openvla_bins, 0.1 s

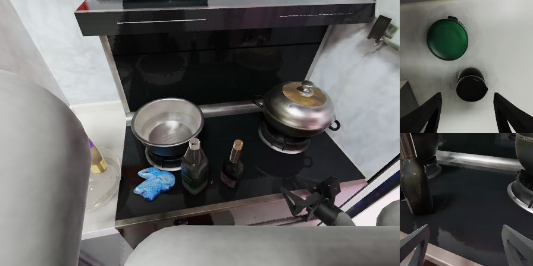R 284 160 605, -53 -49 70, 85 -37 38, 77. L -494 354 483, -1 70 71, 9 71 -70, 54. Base. Camera 637, 2 -70 -72

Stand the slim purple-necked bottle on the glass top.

128 128 128 128 128 128 220 130 117 116 127 128 128 156 128 128 128
